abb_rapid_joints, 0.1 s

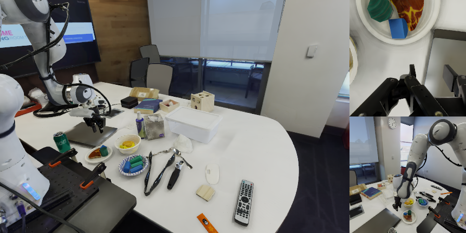R joints 33 36 -3 -130 2 167 11, 445 250 106, 0 -1 -100, -28 96 -1, 44. Camera -60 -619 642, 75 47 -46, 51 -86 -4
MoveAbsJ [33.1,36.5,-3.1,-130.3,2.2,166.8,11.3], vmax, fine, tool0;
g_MoveTo 44.3;

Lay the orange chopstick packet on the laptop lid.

MoveAbsJ [22.5,26.9,-2.3,-145.4,-1.3,172.7,-1.9], vmax, fine, tool0;
g_MoveTo 44.4;
